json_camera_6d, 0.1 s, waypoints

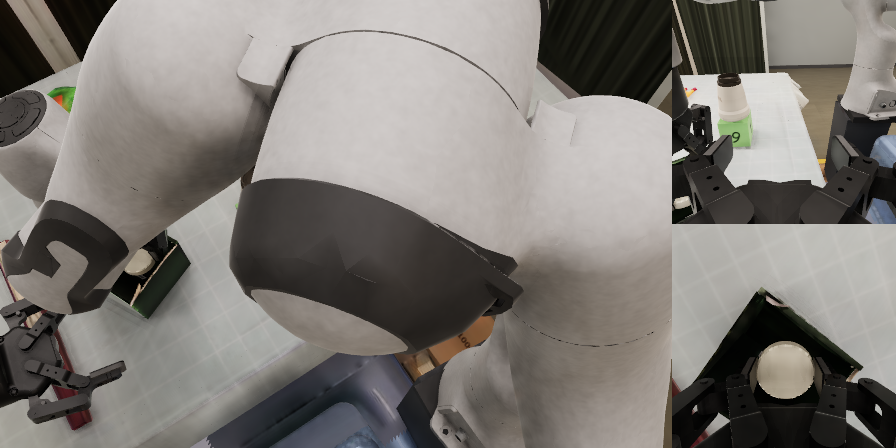R -293 43 807, 2 43 90, 99 -14 4, 49. L -270 128 655, 86 -29 42, 46 80 -38, 85. Camera 826, -1 -43 -90
{"right": {"position": [-0.293, 0.043, 0.807], "rotation": [-0.145, -0.891, 0.431, 0.989, -0.140, 0.043], "gripper": 0.049}, "left": {"position": [-0.270, 0.128, 0.655], "rotation": [0.226, -0.522, -0.823, 0.461, 0.801, -0.382], "gripper": 0.085}}

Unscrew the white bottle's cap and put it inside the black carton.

{"right": {"position": [-0.301, 0.043, 0.815], "rotation": [-0.151, -0.893, 0.424, 0.989, -0.140, 0.055], "gripper": 0.056}, "left": {"position": [-0.270, 0.128, 0.655], "rotation": [0.225, -0.522, -0.823, 0.462, 0.800, -0.382], "gripper": 0.085}}
